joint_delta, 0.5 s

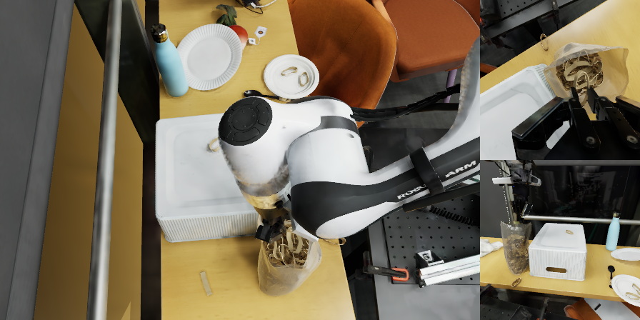R joints 2 20 7 -101 3 110 28, 578 104 258, -22 6 -97, 35 94 -2, 21. Camera 640 332 985, 4 -44 -90, -100 -6 -1

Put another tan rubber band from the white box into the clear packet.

R496517504442515580492479
